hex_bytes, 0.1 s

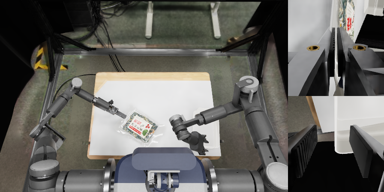R 324 1234 266, 50 86 4, 12 -12 99, 39. L -142 1300 467, 84 43 -35, 39 -90 -17, 2. Camera 1350, -1 91 42, 100 1 0

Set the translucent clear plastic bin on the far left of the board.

7F980083C800800800749800800800800800800FFF
